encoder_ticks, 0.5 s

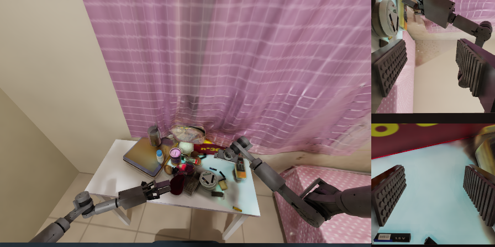R joints -71 99 74 -84 -12 75 55, 576 -235 49, 49 -17 -86, -33 -94 0, 56. L joints 85 104 -85 -66 -112 57 29, 359 81 157, 32 -95 0, 0 0 100, 49. Torso joints 206. Base. Camera 58 0 825, 73 0 -68, 0 -100 0
1237,3172,2890,1096,1914,2905,2673,56,3009,3232,1085,1300,776,2693,2375,49,206,0,0,2048

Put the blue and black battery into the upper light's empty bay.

1299,3183,2948,1136,2034,3012,2600,55,3009,3232,1085,1300,776,2693,2375,48,206,0,0,2048
